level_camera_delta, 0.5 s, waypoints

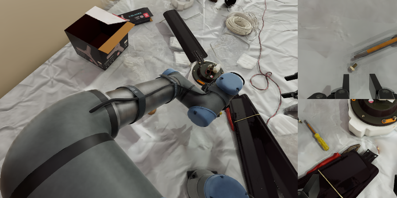R 540 491 297, -43 87 25, 51 0 86, 88. L 255 687 243, 0 100 0, 96 0 -27, 26. Camera 750, 0 89 45, 100 0 0

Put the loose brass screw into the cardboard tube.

R500500500 L495550502501501500501
